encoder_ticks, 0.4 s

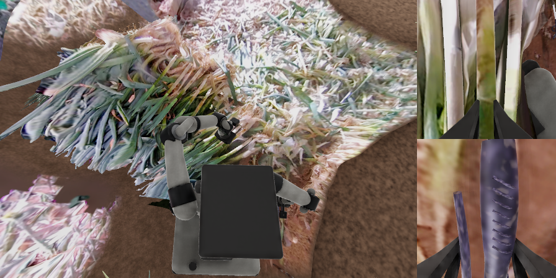R joints 3 69 -48 -79 -109 -23 -3, 132 -420 22, -1 -1 -100, 7 100 -1, 47. L joints -102 12 -103 -83 134 43 9, 377 -52 434, 3 -25 -97, -59 -78 19, 12. Camera -199 39 1558, 46 1 -89, 3 -100 0
2085,2837,1500,1153,804,1784,2010,47,883,2180,877,1103,3576,2535,2149,12

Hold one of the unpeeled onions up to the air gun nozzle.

2087,2832,1502,1158,798,1787,2014,2,885,2178,876,1102,3576,2532,2150,8
